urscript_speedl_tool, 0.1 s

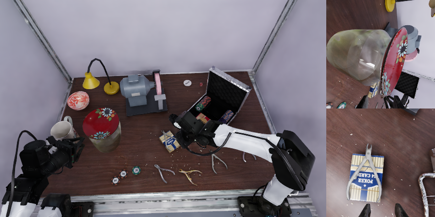R 65 791 379, -32 86 39, 76 -1 65, 32. L -339 692 306, 35 50 79, 22 -86 45, 33. Camera 882, -2 83 56, 100 2 0

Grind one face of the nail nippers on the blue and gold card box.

speedl(in_tool([0.000, 0.000, 0.000, 0.00, 0.00, 0.00]), a=5) # right
rq_move(169) # right
speedl(in_tool([-0.003, -0.003, -0.002, 0.00, 0.03, 0.00]), a=5) # left
rq_move(170) # left
